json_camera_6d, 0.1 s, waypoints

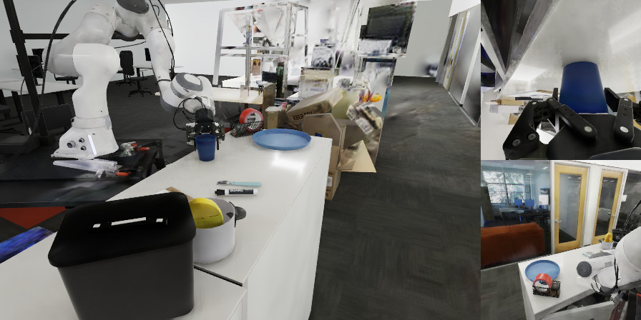R -122 -40 1056, 12 84 -53, 99 -5 14, 73. Camera 409, 0 -92 -38
{"arm": {"position": [-0.122, -0.040, 1.056], "rotation": [-0.085, 0.542, 0.836, 0.989, -0.054, 0.136], "gripper": 0.073}}

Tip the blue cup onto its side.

{"arm": {"position": [-0.122, -0.039, 1.055], "rotation": [-0.087, 0.545, 0.834, 0.989, -0.052, 0.138], "gripper": 0.029}}
